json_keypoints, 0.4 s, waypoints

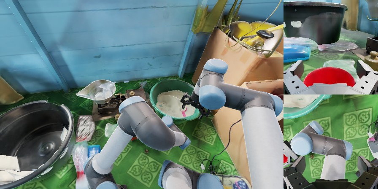R 326 -216 440, -4 3 -100, -68 -73 1, 85. L 405 110 107, 8 99 -9, 100 -9 0, 85. Camera -43 71 1008, 66 -4 -75, -4 -100 1
{"right": {"points": [330.9, -219.5, 559.7, 362.0, -177.7, 439.6, 290.5, -254.6, 440.2]}, "left": {"points": [394.8, -8.9, 117.4, 457.2, 105.7, 106.4, 352.8, 114.6, 106.8]}}

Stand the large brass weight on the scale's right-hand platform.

{"right": {"points": [330.9, -219.5, 559.7, 362.0, -177.7, 439.5, 290.5, -254.5, 440.1]}, "left": {"points": [395.1, -10.0, 126.8, 457.6, 104.6, 115.6, 353.0, 113.5, 115.7]}}
